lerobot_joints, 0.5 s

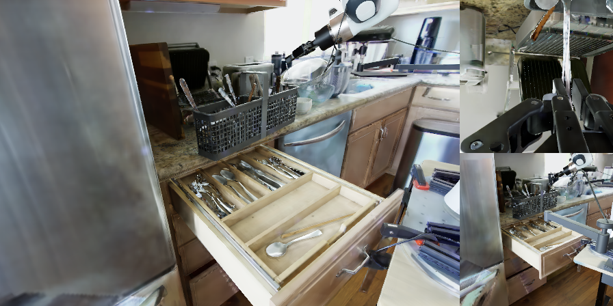R joints 8 -6 -30 -134 103 153 -122, 600 -185 248, 86 16 -49, -17 99 3, 12. Camera 151 669 319, 60 -66 -44, -75 -66 -4
{"j1.pos": 8.4, "j2.pos": -5.6, "j3.pos": -29.8, "j4.pos": -134.2, "j5.pos": 102.8, "j6.pos": 152.6, "j7.pos": -121.9, "grip.pos": 14}

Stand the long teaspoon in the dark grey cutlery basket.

{"j1.pos": 7.3, "j2.pos": 2.8, "j3.pos": -30.5, "j4.pos": -134.4, "j5.pos": 114.6, "j6.pos": 146.0, "j7.pos": -133.6, "grip.pos": 0}
